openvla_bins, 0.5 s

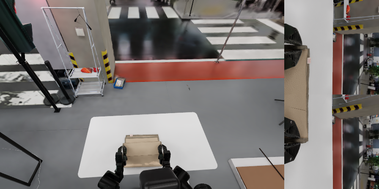R 166 442 1175, -4 -40 91, 100 -2 4, 9. L -164 451 1168, -2 -40 92, 100 -2 1, 9. Camera 1281, 0 -69 -72

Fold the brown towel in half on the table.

130 95 56 188 128 129 0 129 95 57 189 128 129 0
